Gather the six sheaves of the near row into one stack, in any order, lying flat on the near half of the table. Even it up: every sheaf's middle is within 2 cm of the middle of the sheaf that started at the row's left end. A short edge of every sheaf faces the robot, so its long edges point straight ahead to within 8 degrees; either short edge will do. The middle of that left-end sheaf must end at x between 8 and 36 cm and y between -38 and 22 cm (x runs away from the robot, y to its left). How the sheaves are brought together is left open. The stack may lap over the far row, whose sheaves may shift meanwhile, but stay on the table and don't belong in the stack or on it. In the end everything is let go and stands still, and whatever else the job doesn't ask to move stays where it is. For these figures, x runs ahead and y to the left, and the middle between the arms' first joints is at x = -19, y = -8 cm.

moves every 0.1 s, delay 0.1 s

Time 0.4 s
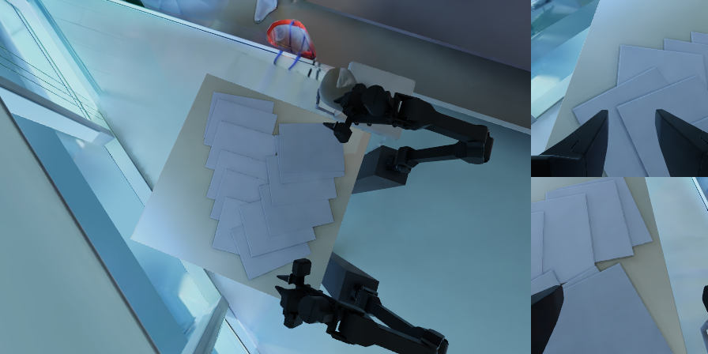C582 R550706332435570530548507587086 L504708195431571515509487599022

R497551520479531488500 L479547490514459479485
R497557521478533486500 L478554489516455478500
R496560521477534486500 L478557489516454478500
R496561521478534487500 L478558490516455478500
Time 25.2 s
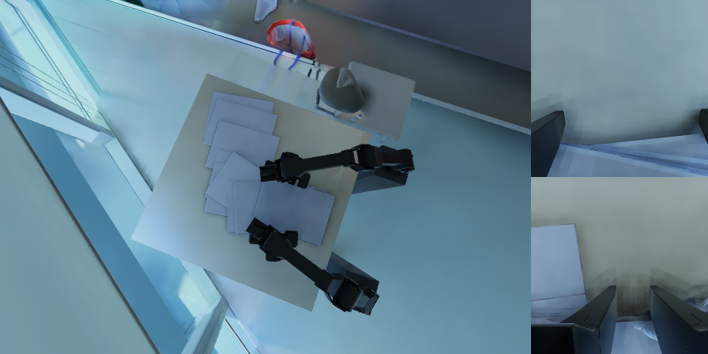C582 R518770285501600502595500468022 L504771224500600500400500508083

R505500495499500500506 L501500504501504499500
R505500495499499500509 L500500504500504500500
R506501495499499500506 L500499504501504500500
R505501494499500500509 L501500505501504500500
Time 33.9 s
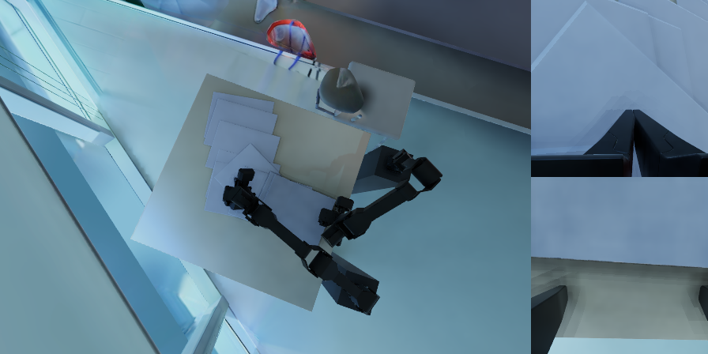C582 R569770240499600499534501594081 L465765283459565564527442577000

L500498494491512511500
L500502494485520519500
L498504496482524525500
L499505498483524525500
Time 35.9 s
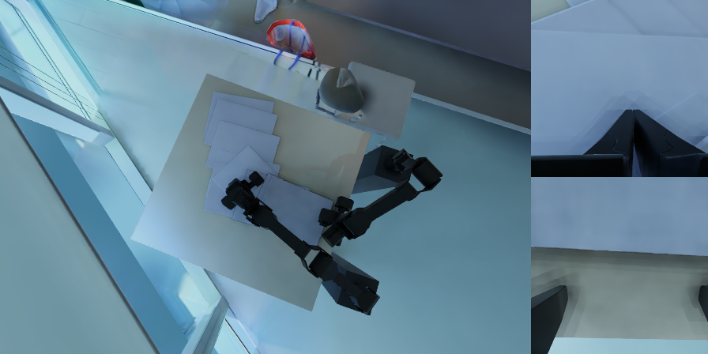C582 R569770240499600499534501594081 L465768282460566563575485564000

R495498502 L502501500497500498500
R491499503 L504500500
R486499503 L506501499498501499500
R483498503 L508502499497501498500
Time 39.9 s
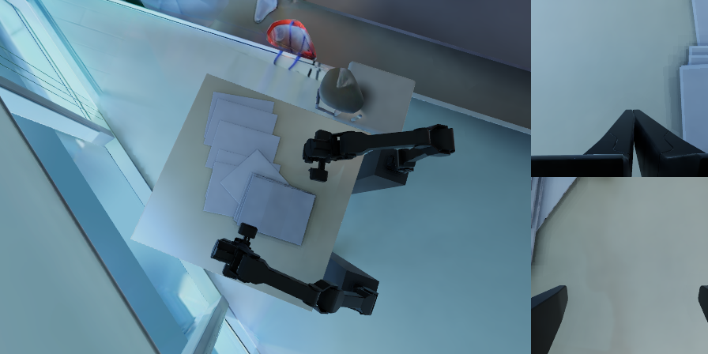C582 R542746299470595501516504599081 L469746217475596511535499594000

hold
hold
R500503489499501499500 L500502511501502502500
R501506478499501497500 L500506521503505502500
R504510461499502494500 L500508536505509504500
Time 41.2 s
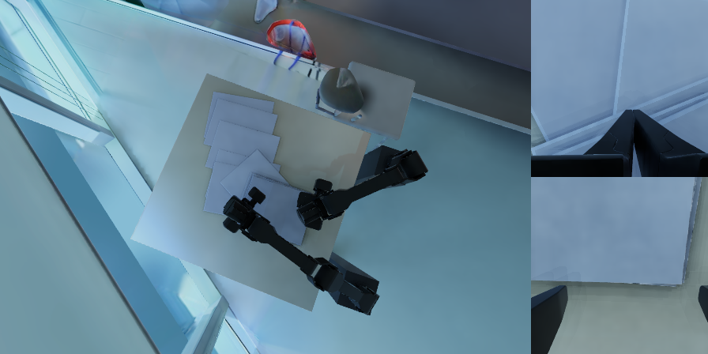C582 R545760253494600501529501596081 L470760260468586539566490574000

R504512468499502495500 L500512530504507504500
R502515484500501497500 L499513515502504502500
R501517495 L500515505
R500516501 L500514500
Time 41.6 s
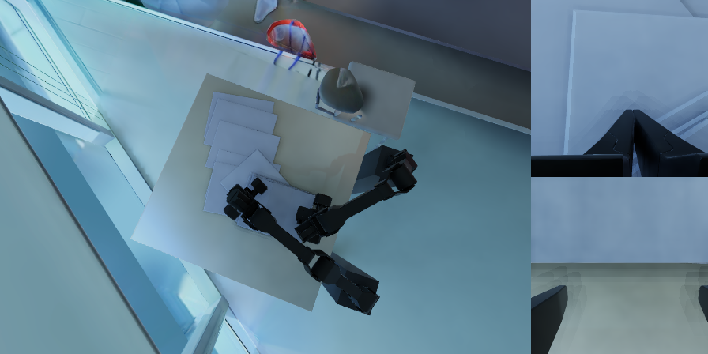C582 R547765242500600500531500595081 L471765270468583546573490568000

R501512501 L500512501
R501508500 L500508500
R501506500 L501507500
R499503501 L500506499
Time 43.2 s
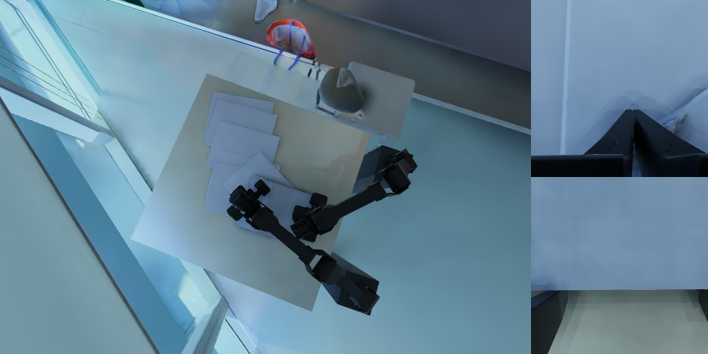C582 R544770243501600500531500595081 L474769268471586542573492568000

L504505500
L503504501
L503505500
L504504501
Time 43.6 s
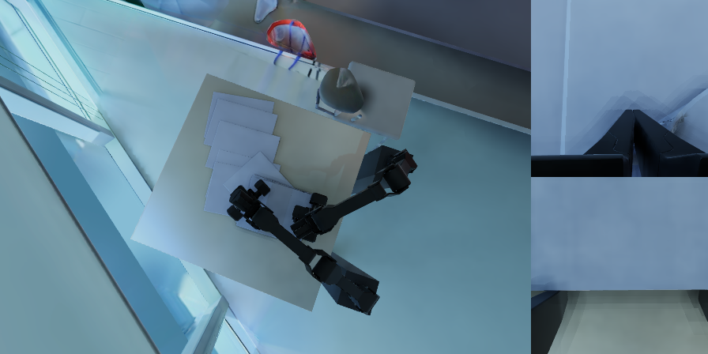C582 R544770243501600500531500595081 L474769268471586541573492568000

L504505500
L504505500
L504505500
L504504501
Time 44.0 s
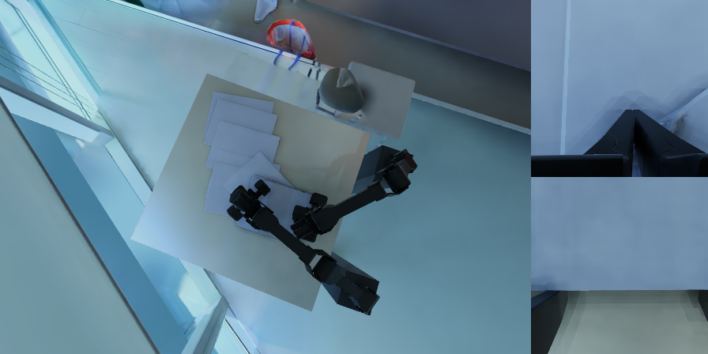C582 R544770243501600500531500595081 L474769268471586542573492568000

L504505500
L503504500
R504497500 L500500501
R509494500 L497495503500500500500
R510484509 L497484500
R509474519 L498474497501499501500
R505471531500499503500 L498470480499495499500
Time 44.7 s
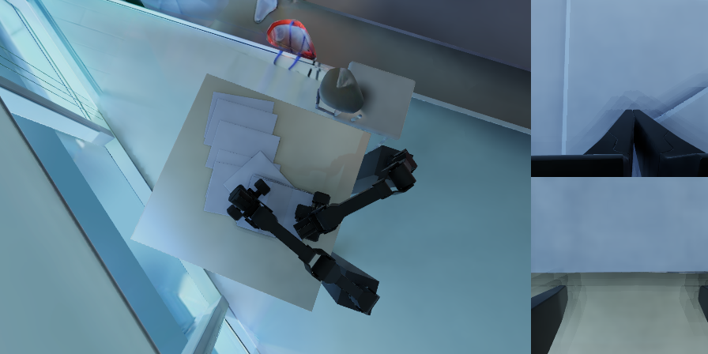C582 R546766245499600500531500595081 L474766268472587541573492568000

R503473538500497505500 L497470465496492496500
R495476547501495508500 L496475442493486494500
R490477553501494510500 L495478428492483493500
R488482558501493511500 L495483419492481493500
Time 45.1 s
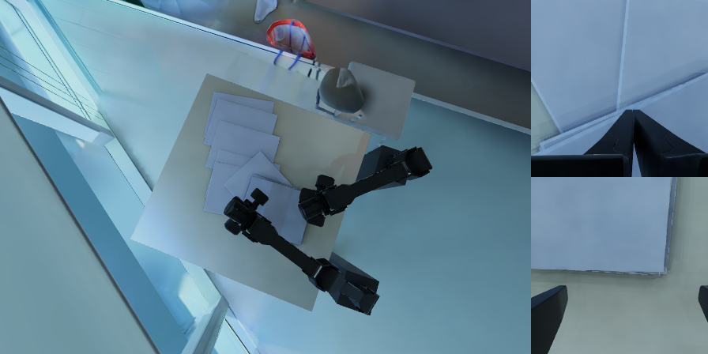C582 R546754262491600500527502596081 L473754251472590532563492577000

R487484559501493511500 L494485415493480494500
R489488557500494510500 L495489424494482495500
R493491555500494509500 L496491431494484495500
R497495542500495507500 L498494451495489496500
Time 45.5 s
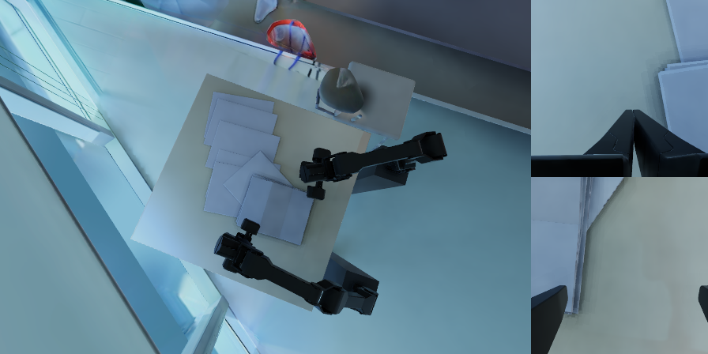C582 R541748286476597500518504598081 L470749219473595515540497591000

R498497529500497505500 L498495466497492498500
R500499512 L499497485499496500500
R500500503 L500500496
R501501498
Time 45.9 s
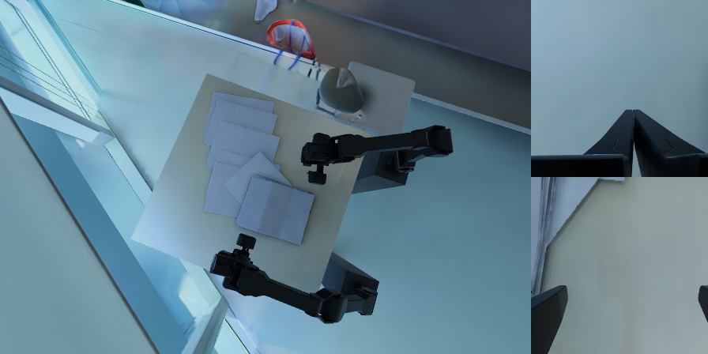C582 R540747296470595499514505599081 L469747207474596509531499595000

hold
hold
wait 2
L500500500500500500540
L500500500500500500540
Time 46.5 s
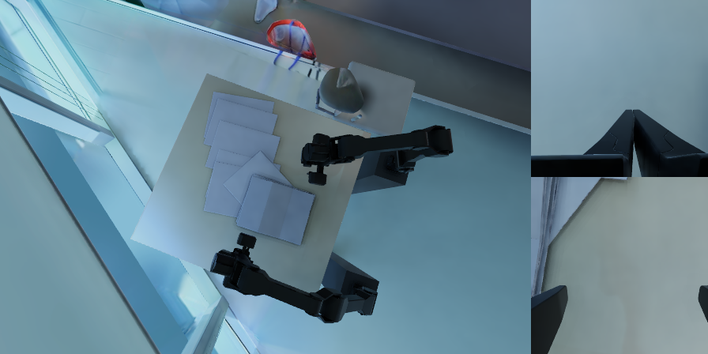C582 R540747296470595499514505599081 L469747208474596509532499595004

L500500500500500500540
L500500500500500500530
L500500500500500500513
L500500500500500500507
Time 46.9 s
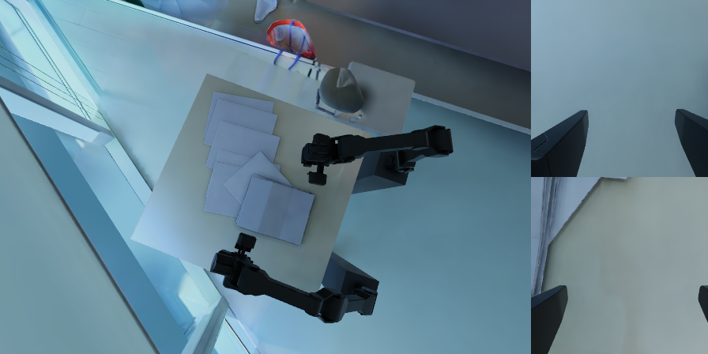C582 R540747296470595499514505599081 L469747208474596509532499595058

hold
hold
hold
hold
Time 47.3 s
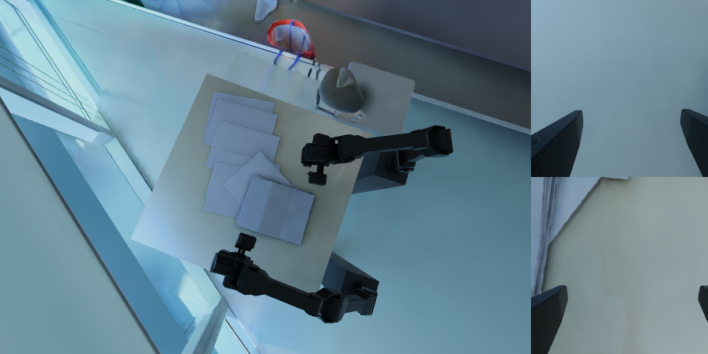C582 R540747296470595499514506599081 L469747208474596509532499595061

hold
hold
hold
hold
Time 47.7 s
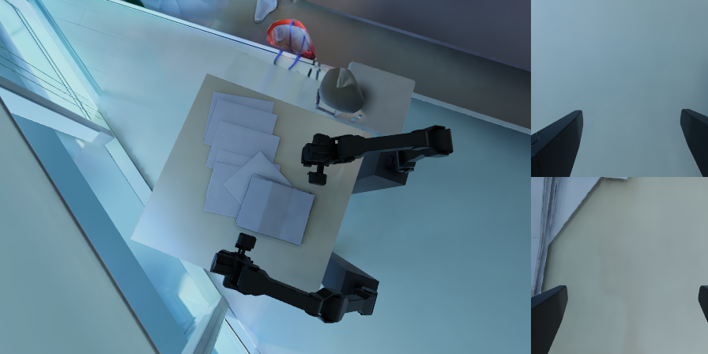C582 R540747296470595499514506599081 L469747208474596509532499595061

hold
hold
hold
hold
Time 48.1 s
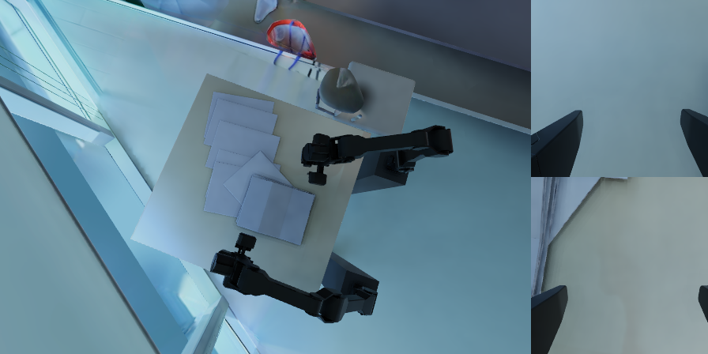C582 R540747296470595499514506599081 L469747208474596509532499595061

hold
hold
hold
hold
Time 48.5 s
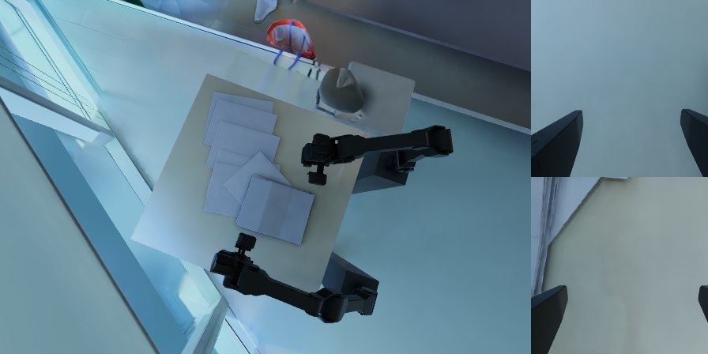C582 R540747296470595499514506599081 L469747208474596509532499595061

done
